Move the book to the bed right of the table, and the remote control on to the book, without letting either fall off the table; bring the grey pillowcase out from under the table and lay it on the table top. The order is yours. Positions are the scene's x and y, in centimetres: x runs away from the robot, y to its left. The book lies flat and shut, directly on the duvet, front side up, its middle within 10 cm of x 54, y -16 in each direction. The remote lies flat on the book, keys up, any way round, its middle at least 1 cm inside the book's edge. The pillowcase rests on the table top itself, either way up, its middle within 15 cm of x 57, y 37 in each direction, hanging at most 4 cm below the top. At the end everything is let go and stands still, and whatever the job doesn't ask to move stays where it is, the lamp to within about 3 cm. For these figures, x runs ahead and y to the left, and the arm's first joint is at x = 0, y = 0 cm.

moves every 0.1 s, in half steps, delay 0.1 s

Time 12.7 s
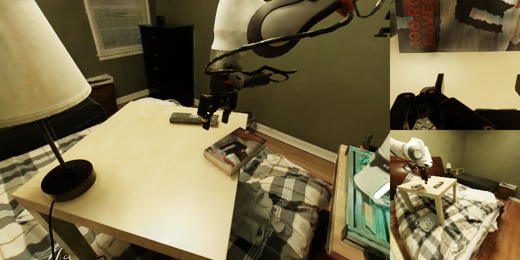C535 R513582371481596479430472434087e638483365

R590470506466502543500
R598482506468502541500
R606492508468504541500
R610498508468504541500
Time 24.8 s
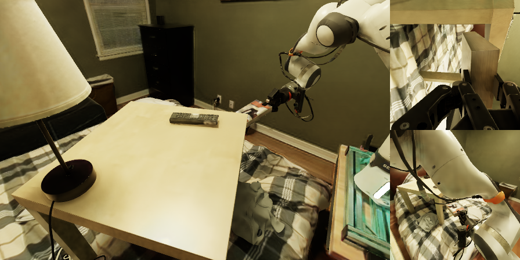C535 R581621460416520449481402492030e622519418

R487568529508510496490
R487568529508510496490
R487570529506508496490
R485568529506508496490
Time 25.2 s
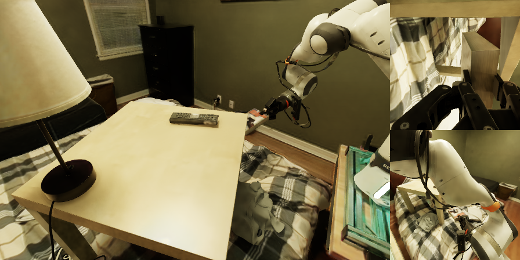C535 R581633462416525453476403490030e620524420

R485570531506508496490
R485572533508510494490
R485568533508510496490
R485570531508510496490
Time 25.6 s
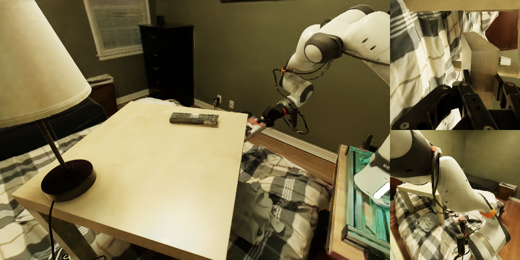C535 R580649464415532458470405488030e618532423

R483570531508510494490
R485570531508510494490
R483570529506508498490
R483570527506506500490
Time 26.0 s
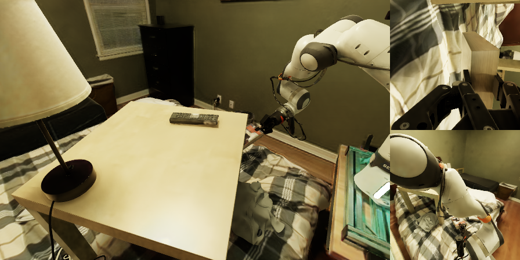C535 R580661466416537461465407487030e617539425

R485566527504504502490
R487544527504504504490
R487534526504502506490
R485524525504502506490
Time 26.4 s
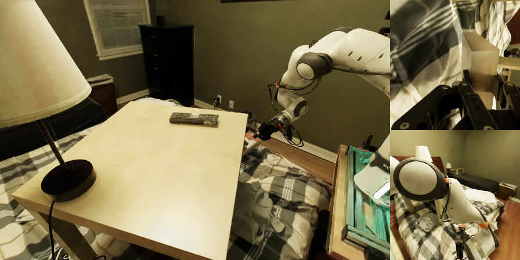C535 R580675466416539463463408487030e617548428

R485520525504502506490
R483516525502504506490
R483510523502504504490
R485504523502504504490
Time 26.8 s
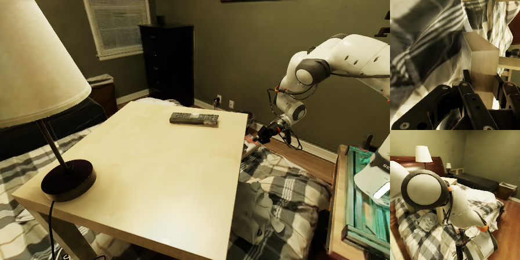C535 R580680467416539463464408487030e617553429

R485500523504504504490
R483498523504504506490
R483498523504504506490
R485496523502502506490
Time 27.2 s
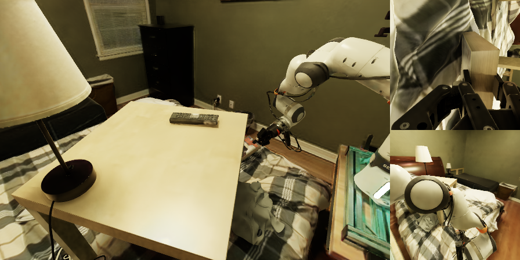C535 R580684467416539463463408486030e618556430

R485492523502502504490
R485486523502504504490
R485480523502504504490
R485476521502504504490
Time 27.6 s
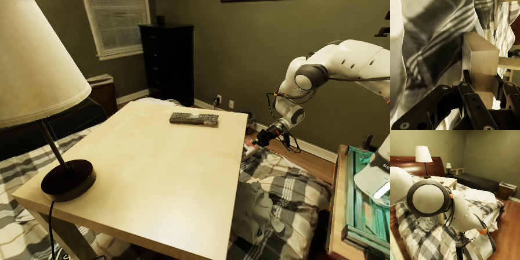C535 R580685467416539462463408486030e618558430

R485476521502504506490
R485476521502504504490
R487478520502504504490
R491480516
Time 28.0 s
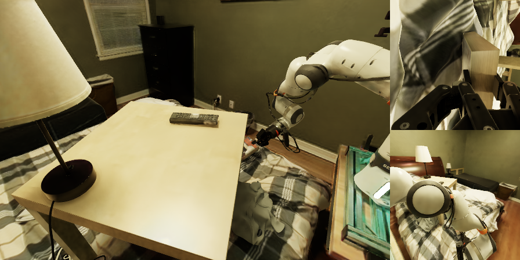C535 R579685468415538463465408485030e619558430

R494484508
R496488502
R498494498
R500498494
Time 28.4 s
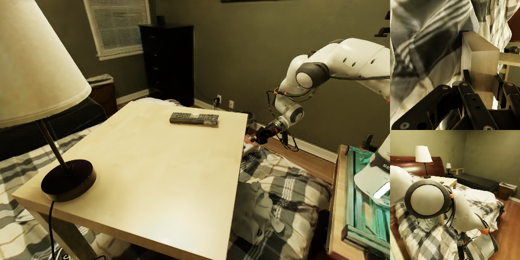C535 R578683470414537464466407485030e620557431

R502500492
R504500492
R504500494
R502498496
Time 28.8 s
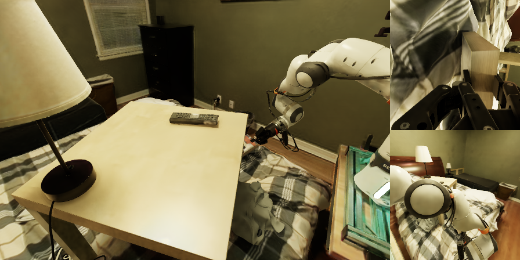C535 R578683470414537465466407486030e620556431

hold
hold
hold
hold
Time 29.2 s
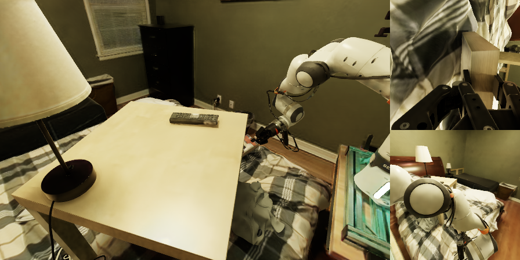C535 R578682470414537465465407486030e620556431

R500502496
R500502496
hold
hold
hold
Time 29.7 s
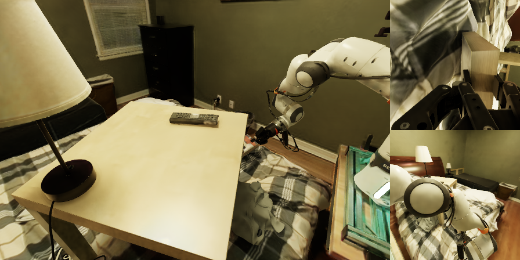C535 R578682469414538464465407486030e619556431

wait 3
R502506502
R502512502
R502516502
R502520502
R500526500
R500528500
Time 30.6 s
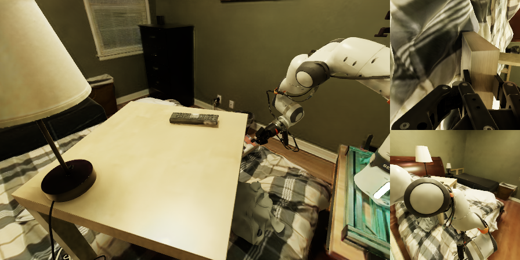C535 R578683469415538465464408486030e619556431

R498532500
R498534502
R496534506
R496534508
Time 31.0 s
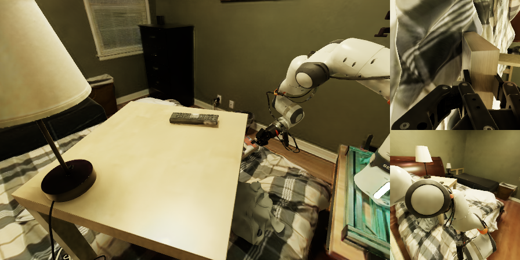C535 R579685468415539464463408486030e619557431

R496536510
R496534512
R496534512
R496536512
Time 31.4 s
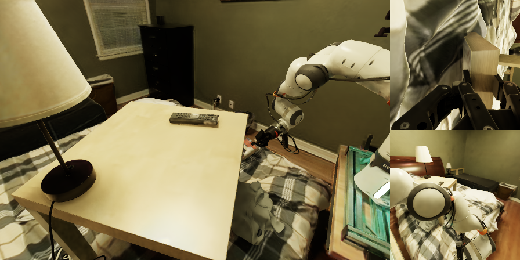C535 R579687468415539464463408486030e620559431

R496538510
R498542508
R500500500500500500490
R500500500
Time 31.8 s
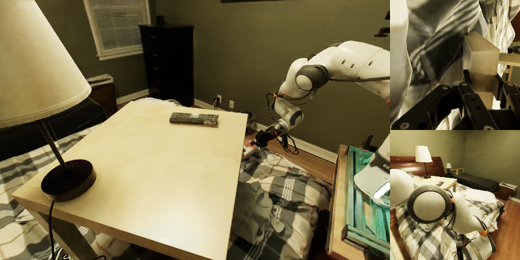C535 R578688469415538464464408486030e621560431

hold
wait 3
R500502498500500500540
R500502498500500500540
R500514498504500492540
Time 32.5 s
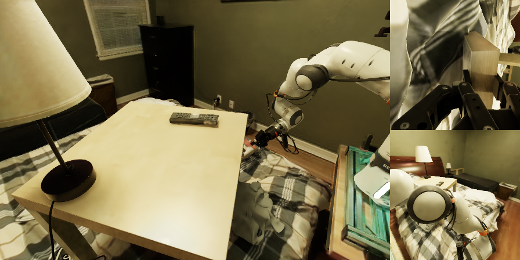C535 R578688469415538464464408486037e620559431

R500528498509500482540
R502538500511500474531
R502540500513500471522
R510534504515500469513
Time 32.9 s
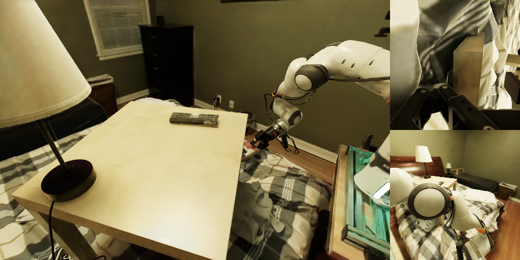C535 R579692469419548465455412482074e617558429

R518526509515502467500
R531514515513502473500
R541506522511504478500
R551498526506504488500
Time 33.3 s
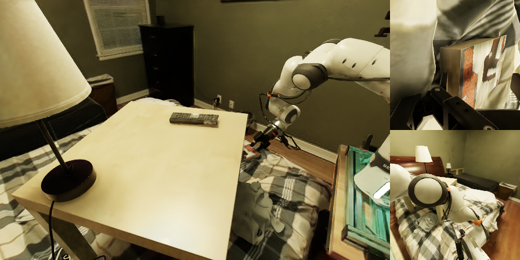C535 R581695469427561468444421477078e612555426

R561494526504504494500
R555462522
R545430518
R526390511
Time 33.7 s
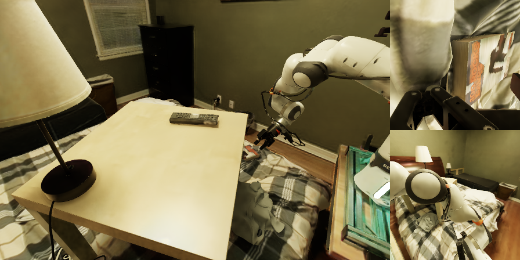C535 R590692474431566470439425476078e613550426

R510360502
R500388496
R496426490
R497468486
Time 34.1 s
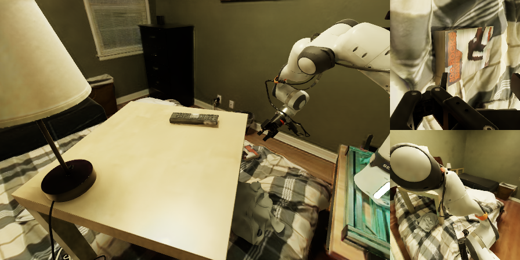C535 R591677476430565471440424475078e615540424

R501494486
R502506490
R502506496
hold
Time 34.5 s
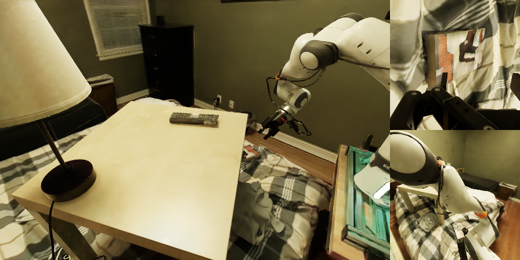C535 R591675473430565471440424476078e615536423

R498502506
R500504506
R500504506
R500504506
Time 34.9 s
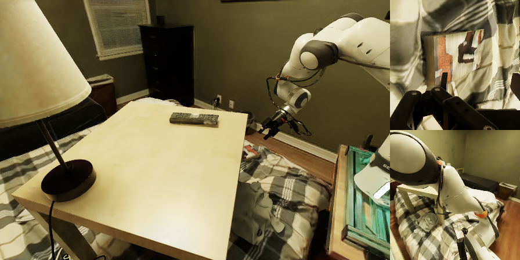C535 R591674473429564471440423476078e615536423

R500504506
R500504506
R500504504
hold
hold
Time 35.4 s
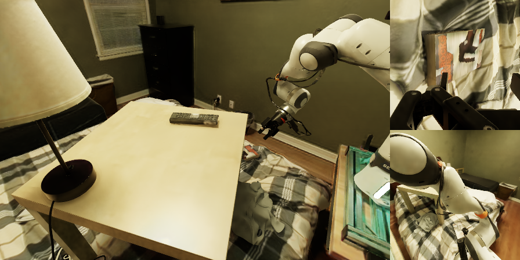C535 R591675474430564470440424476078e615537423

hold
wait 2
R483458483506492494500
R463420467515484487500
R446382448521478481500
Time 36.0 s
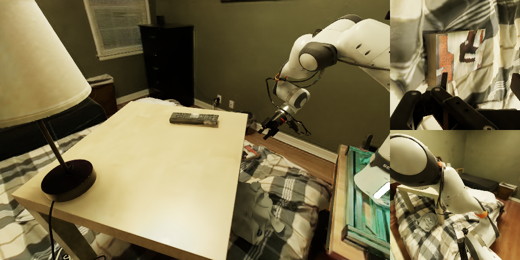C535 R590674474430565469441424474078e614535422

R435354433525476475500
R450382440519484481500
R455380432517486481500
R465382431517488479500
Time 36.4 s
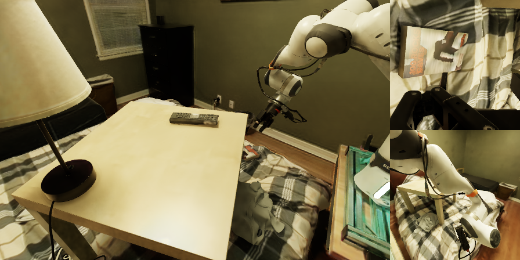C535 R580658469441574468439433457078e609521409

R465372427521484477500
R453358424523482477500
R445350418523482477500
R443350416523482479500
